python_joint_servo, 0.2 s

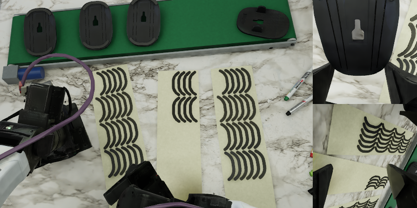R joints 81 96 62 -15 10 -55, 129 104 99, 28 61 -74, 65 45 61, 87. L joints -10 68 41 -43 -11 -31, 221 288 59, 35 15 -92, 39 -92 0, 80. Camera 4 0 852, 38 10 -92, 4 -99 -9
right.servo_j([1.409, 1.684, 1.086, -0.269, 0.176, -0.963])
right.gripper.move(0.087)
left.servo_j([-0.169, 1.190, 0.708, -0.743, -0.199, -0.547])
left.gripper.move(0.080)

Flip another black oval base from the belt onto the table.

right.servo_j([1.441, 1.743, 1.087, -0.243, 0.248, -1.027])
left.servo_j([-0.176, 1.219, 0.637, -0.626, -0.241, -0.572])
left.gripper.move(0.061)
